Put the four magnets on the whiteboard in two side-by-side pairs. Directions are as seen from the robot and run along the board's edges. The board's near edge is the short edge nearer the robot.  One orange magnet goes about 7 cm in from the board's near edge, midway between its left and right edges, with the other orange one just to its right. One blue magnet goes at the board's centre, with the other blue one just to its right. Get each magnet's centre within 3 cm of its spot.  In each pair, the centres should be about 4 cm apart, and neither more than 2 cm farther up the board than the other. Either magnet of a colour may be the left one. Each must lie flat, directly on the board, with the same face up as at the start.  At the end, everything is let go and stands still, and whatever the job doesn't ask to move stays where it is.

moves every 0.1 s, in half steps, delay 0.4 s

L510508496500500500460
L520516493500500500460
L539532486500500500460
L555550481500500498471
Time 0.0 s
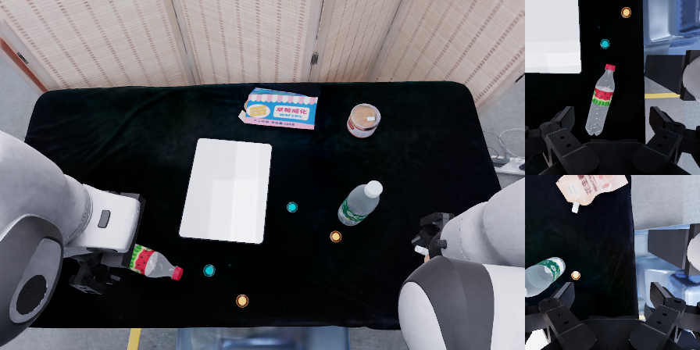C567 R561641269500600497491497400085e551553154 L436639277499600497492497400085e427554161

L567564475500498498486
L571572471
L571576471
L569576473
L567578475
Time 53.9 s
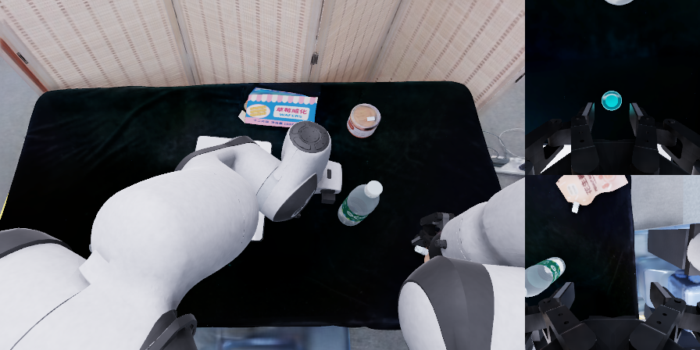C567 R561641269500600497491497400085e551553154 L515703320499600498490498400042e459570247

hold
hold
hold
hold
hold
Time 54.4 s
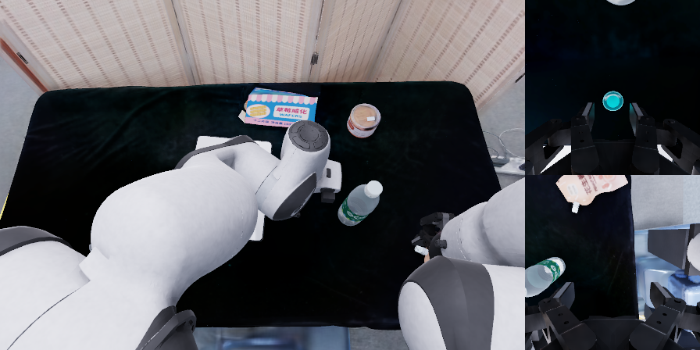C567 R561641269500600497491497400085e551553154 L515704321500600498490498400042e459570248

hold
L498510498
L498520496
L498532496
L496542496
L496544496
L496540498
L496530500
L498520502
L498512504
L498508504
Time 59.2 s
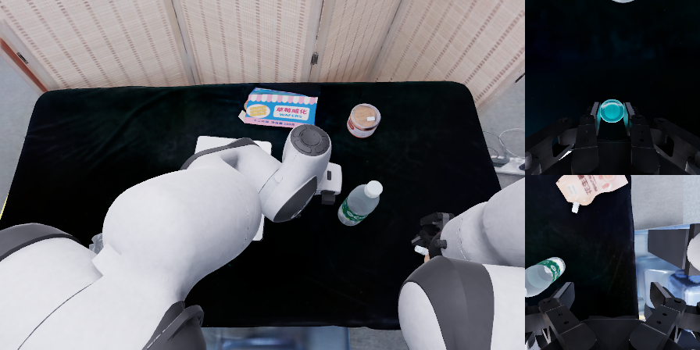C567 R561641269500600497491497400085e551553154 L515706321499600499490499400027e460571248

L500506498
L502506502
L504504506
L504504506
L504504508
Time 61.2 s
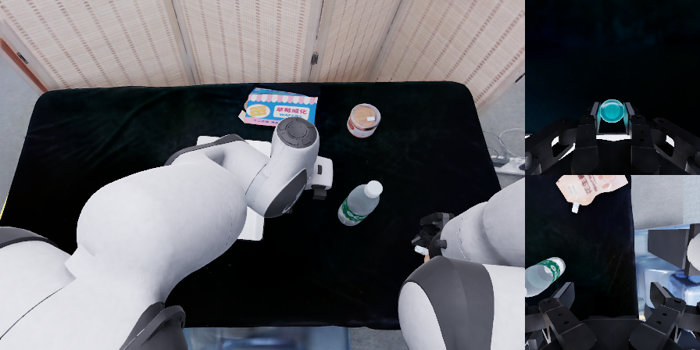C567 R561641269500600497491497400085e551553154 L509703323500600499490499400027e456569248

L415494516
L438494505
L446500503
L456504500
L460506500
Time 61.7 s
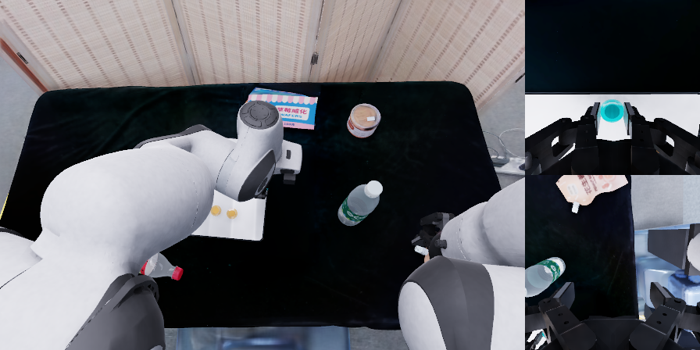C567 R561641269500600497491497400085e551553154 L491703333500600499490499400027e450569251

L466514498
L472520497
L478522497
L486520495
L492520494
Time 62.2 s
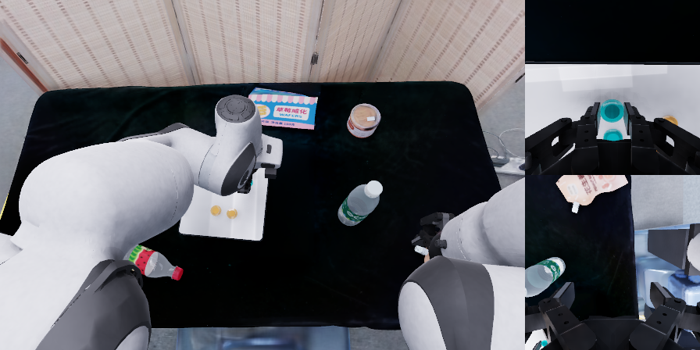C567 R561641269500600497491497400085e551553154 L483704335500600499490499400027e447569252

L496518494
L496516494
L496514494
L496514496
L496512496
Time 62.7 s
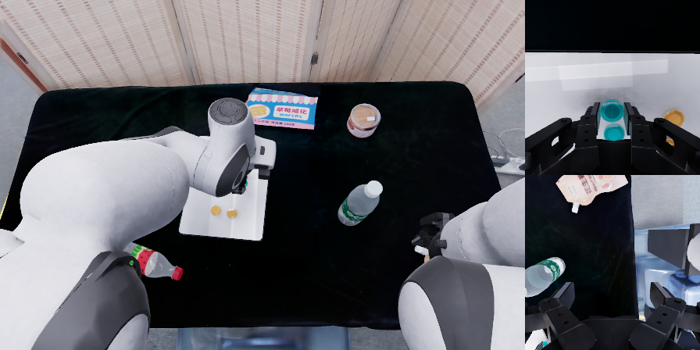C567 R561641269500600497491497400085e551553154 L480707336500600499490499400027e447570253

L496510496
L496508496
L496506498
L496504498
L496504498
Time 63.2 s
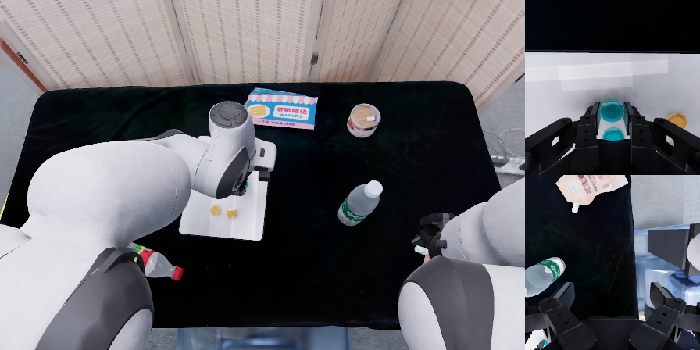C567 R561641269500600497491497400085e551553154 L481709335501600499490499400027e447571254

L498504498
L498504496
L500502496502500500514
L500502496502502500514
L500500496500502502514
L500498496500500502510
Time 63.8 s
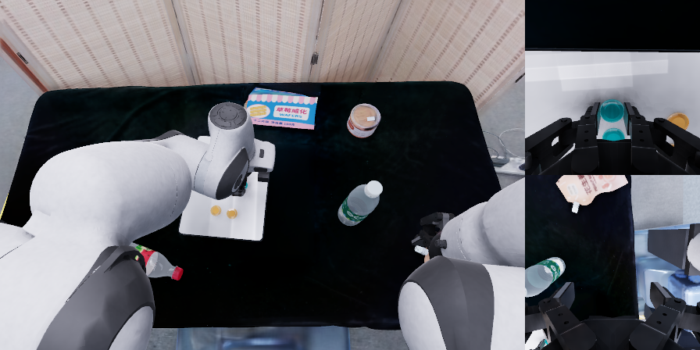C567 R561641269500600497491497400085e551553154 L480710335500600499491499400027e447572254

hold
hold
hold
L498496500
hold
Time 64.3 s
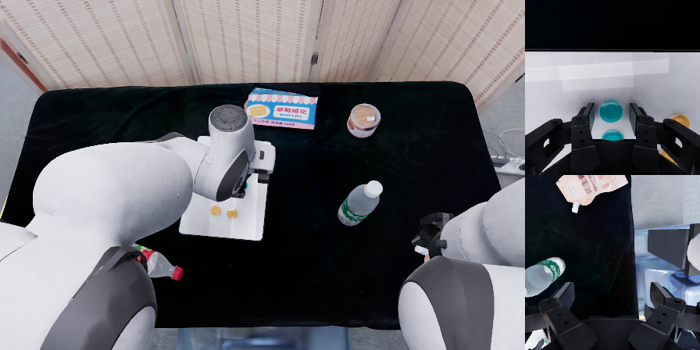C567 R561641269500600497491497400085e551553154 L480711335500600499490499401041e447572254

hold
hold
hold
hold
hold
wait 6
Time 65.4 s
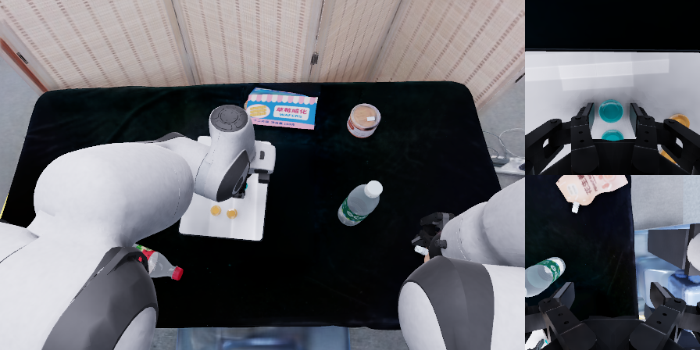C567 R561641269500600497491497400085e551553154 L480711335500600499491499400042e448572254

hold
hold
hold
L500488500
L500474498
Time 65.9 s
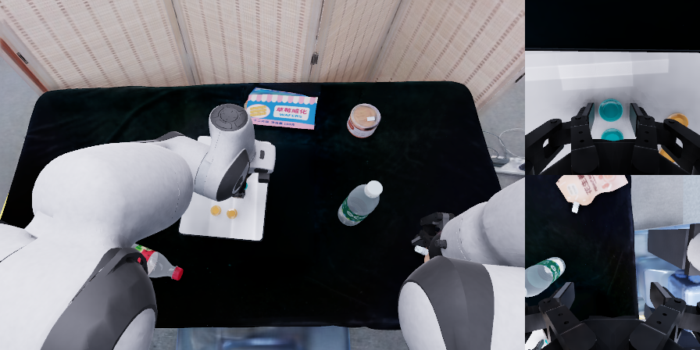C567 R561641269500600497491497400085e551553154 L480710335500600499491499400042e447571254

L500448496500500500540
L500426494500500500540
L501410488500500498540
L501404482500500498531
L501404472500500498519
L500408464500500498508
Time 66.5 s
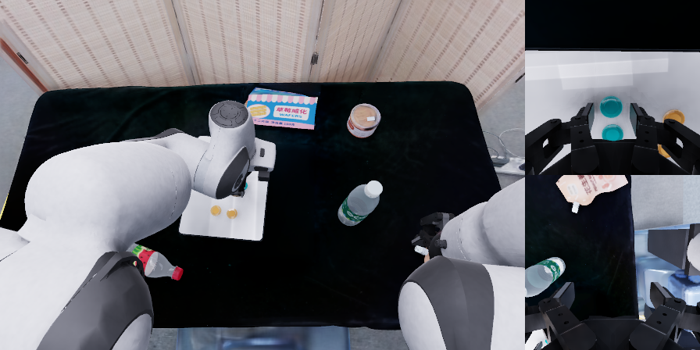C567 R561641269500600497491497400085e551553154 L480705335499600499491499400054e447569251

L500412458
L502414454
L502422454
L504430454
L504446458
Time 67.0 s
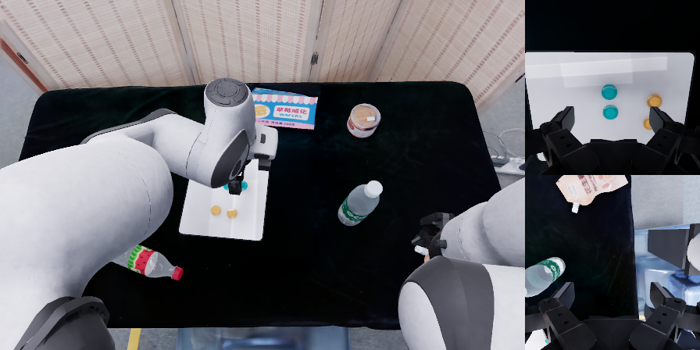C567 R561641269500600497491497400085e551553154 L480687333498600500490499401085e444561242

L506460462498500494500
L505480470498498494500
L507494478498498494500
L509504484498498494500
L511506488496498494500
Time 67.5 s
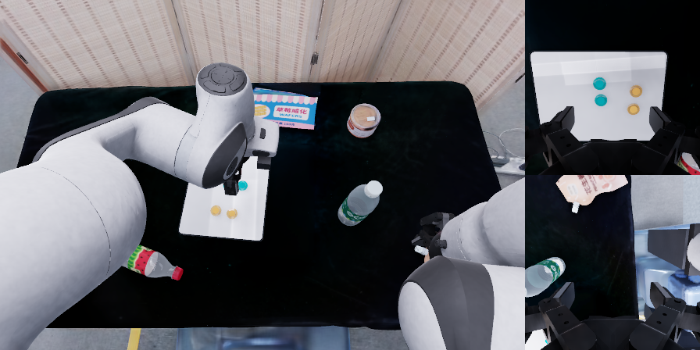C567 R561641269500600497491497400085e551553154 L480674328497600500490500401085e442555233

L510506490498498494500
L512504493498500492500
L510504494498500494500
L506502496
hold
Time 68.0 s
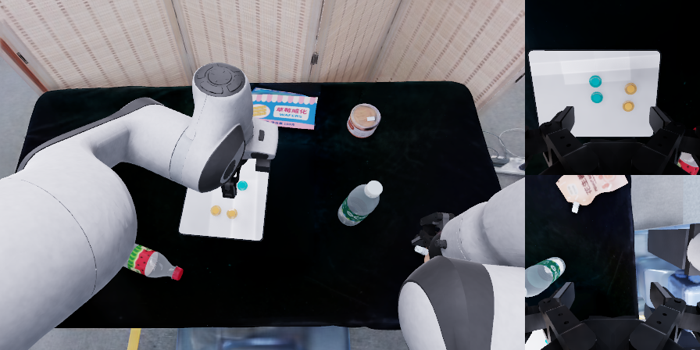C567 R561641269500600497491497400085e551553154 L479672326497600500490500400085e441553229

hold
hold
hold
hold
hold
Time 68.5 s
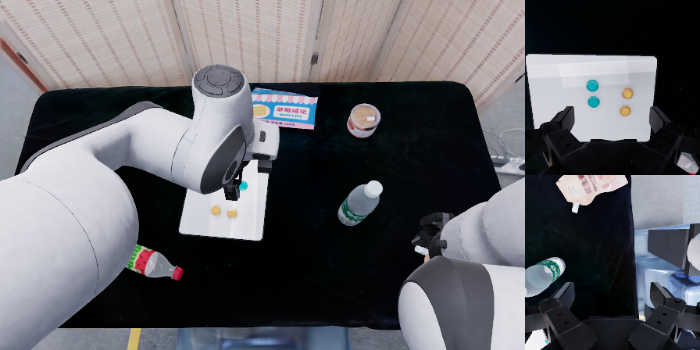C567 R561641269500600497491497400085e551553154 L481673325499600499491499400085e441553229

hold
hold
hold
hold
hold
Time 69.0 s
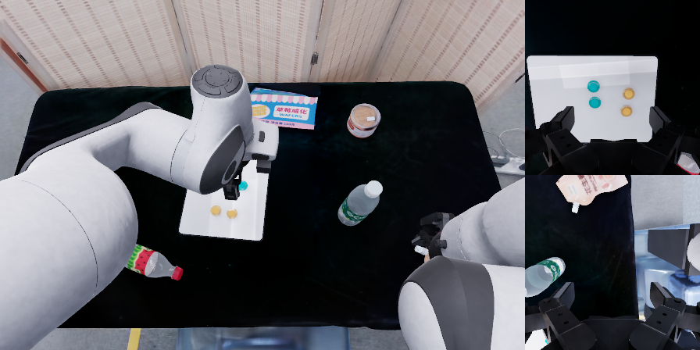C567 R561641269500600497491497400085e551553154 L480673325500600499490499401085e441553229

hold
hold
hold
hold
hold
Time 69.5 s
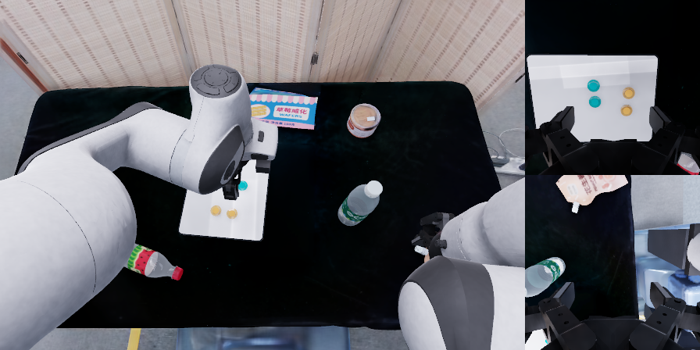C567 R561641269500600497491497400085e551553154 L480673325500600499490499401085e441553229

hold
hold
hold
hold
hold
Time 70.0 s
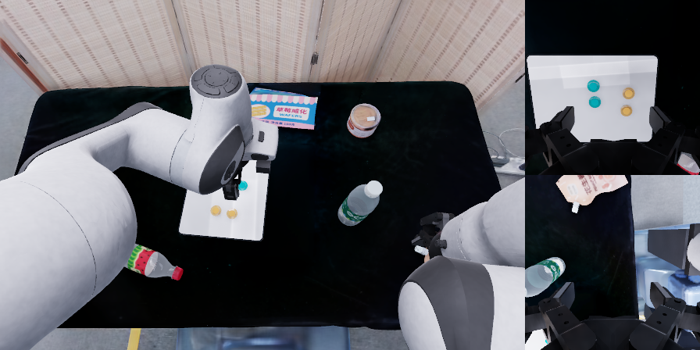C567 R561641269500600497491497400085e551553154 L480673325500600499490499401085e441553229

done
